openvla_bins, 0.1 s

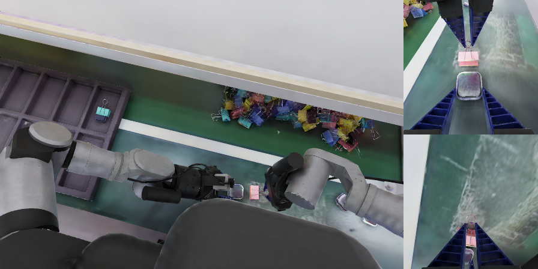R 207 185 833, -4 31 95, 17 94 -30, 17. L 95 181 841, 81 25 53, -8 94 -32, 45. Camera 876, 0 -32 -95

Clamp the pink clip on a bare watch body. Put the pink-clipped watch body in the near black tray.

128 128 130 129 121 130 0 130 129 129 128 128 128 0
